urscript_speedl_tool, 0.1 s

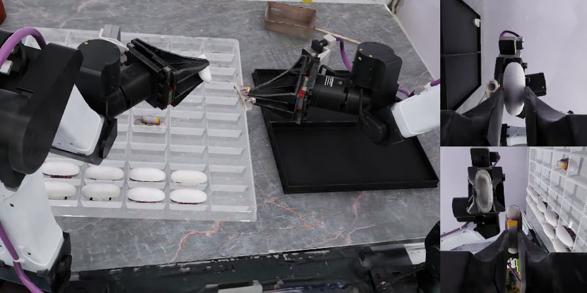R 151 561 581, -95 15 28, 16 99 0, 12. L 47 531 593, 67 3 74, 0 -100 4, 22. Camera 713, 12 77 63, 99 -16 0

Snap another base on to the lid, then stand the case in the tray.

speedl(in_tool([-0.013, 0.017, -0.015, -0.03, 0.12, 0.30]), a=5) # right
rq_move(255) # right
speedl(in_tool([-0.054, 0.005, 0.023, -0.01, -0.21, 0.01]), a=5) # left
rq_move(255) # left
